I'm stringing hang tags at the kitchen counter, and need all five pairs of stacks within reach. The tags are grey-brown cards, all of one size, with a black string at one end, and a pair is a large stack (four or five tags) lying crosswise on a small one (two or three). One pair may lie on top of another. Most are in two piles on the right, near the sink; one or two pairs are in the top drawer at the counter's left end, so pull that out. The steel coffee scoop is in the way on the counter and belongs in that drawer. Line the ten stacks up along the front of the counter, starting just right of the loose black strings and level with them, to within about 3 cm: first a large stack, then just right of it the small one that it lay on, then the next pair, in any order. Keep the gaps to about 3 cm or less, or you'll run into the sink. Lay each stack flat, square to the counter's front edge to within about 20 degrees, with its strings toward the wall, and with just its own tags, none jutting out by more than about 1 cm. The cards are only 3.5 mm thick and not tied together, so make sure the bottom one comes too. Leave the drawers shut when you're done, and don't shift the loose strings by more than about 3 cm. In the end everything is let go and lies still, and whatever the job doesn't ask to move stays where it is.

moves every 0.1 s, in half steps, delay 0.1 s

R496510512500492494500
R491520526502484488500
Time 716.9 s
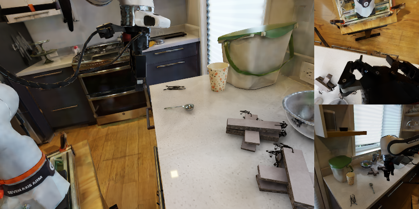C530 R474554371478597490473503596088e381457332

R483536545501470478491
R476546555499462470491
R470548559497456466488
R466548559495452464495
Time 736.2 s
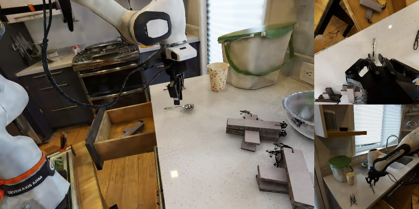C530 R506584392497600499535502594036e414462344

R502524500
R502526502
R502526502
R502528502
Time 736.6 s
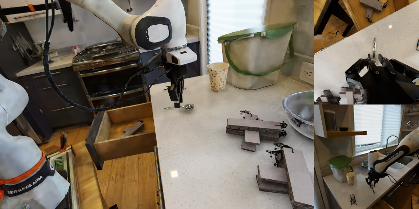C530 R506587392498600499535502594036e415463344

R502524500
R502518500
R502512500
R502508500
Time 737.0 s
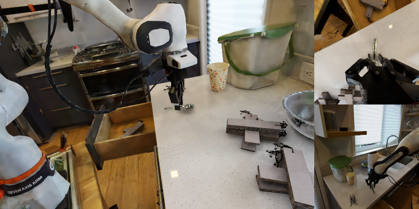C530 R506589392497600499535502594036e417463345

R502506502
R500506500
R498504498
hold
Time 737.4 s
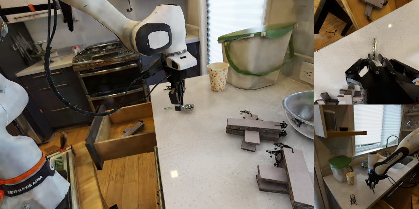C530 R507591392499600500535500594036e417463345

hold
R500496498
R500494498
R500494498
R498496500
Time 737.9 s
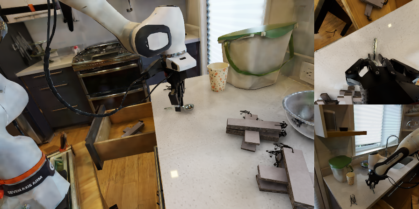C530 R507591392500600500535500594036e417463345

hold
hold
hold
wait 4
R500498500500500500464
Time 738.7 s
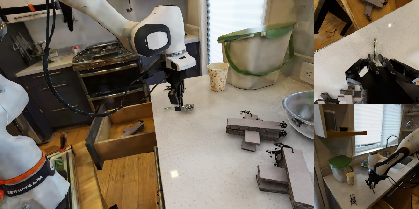C530 R507590392500600500535500594036e416463345

R500498500500500500464
R500498500500500502467
R500500500500500502477
R500500500500500502487
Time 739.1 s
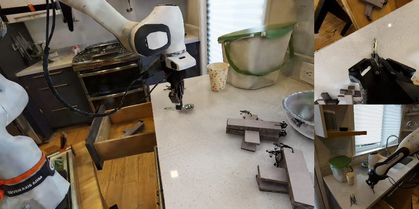C530 R507590392500600500535500594010e416463345

R500500500500500502494
R500500500500500502494
R500500500500500502494
R496476500
R492454502
R480440511
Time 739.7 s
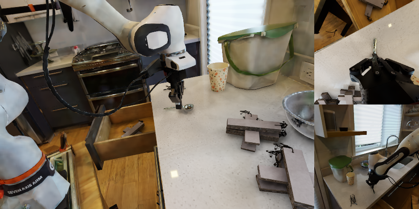C530 R506590392500600500535500594007e415463344

R467434519
R469450519
R475470517
R482488509
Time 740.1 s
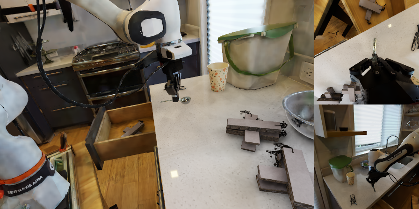C530 R504581394500600499535501594007e410461344

R488500504
R492504504
R492504504
R494502504
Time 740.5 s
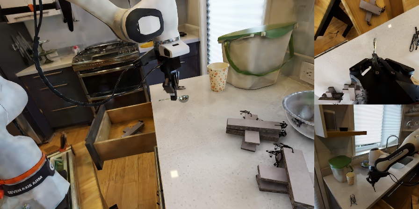C530 R502581394499600499535501594007e408461344

R498500504
hold
hold
hold
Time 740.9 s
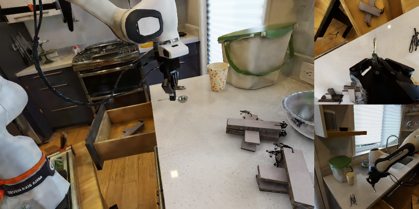C530 R502581394499600500535500593007e408461344

R504498498
hold
hold
hold
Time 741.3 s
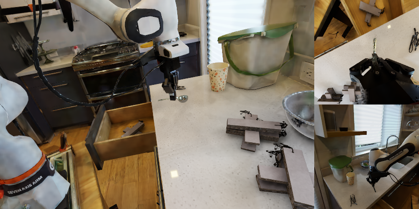C530 R502581394499600500535500594007e408460344

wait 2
R480504511500490500494
R461504519500482500494
R437506530502470500494
R419504537502462500494
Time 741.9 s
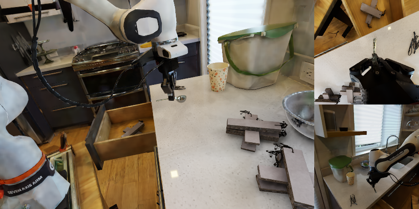C530 R498581396498600501528500596007e406460345

R427502532502466500494
R423502532502464500494
R421502532502462500494
R431502528502466498494
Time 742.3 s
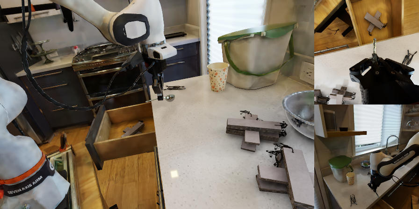C530 R487582402496600501509499600007e400459345

R427502530504464498494
R423502532504462498494
R433502528504466500494
R427502532504464498494
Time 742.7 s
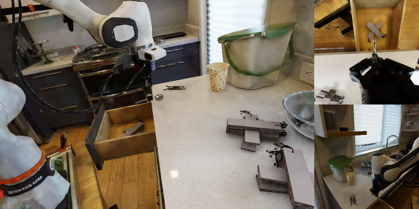C530 R475583407495600502491498600007e394458345

R423502534504460498494
R433500532504464498494
R427500534504464498494
R425500536506462498494
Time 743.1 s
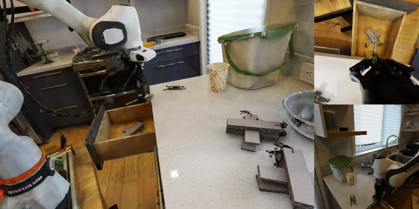C530 R465584412494600503473496596007e389458345

R435500532506466500494
R429500534506464498494
R425500536506460498494
R433500534506466498494
